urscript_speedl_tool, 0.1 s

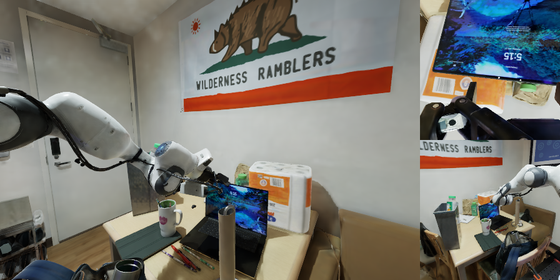R 45 289 711, 60 59 54, -74 16 66, 88. Camera 560, 0 11 99, 100 2 0

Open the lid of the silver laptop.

halt
